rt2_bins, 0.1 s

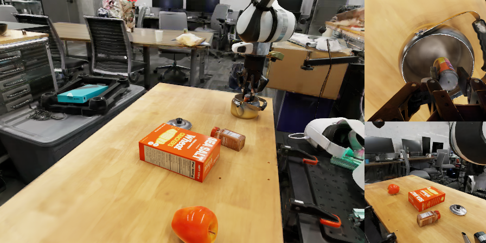R 358 -356 84, 0 2 -100, -84 54 1, 27. Camera 346 573 423, 26 -85 -46, -95 -31 4

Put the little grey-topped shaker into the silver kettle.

0 128 128 125 128 128 128 255
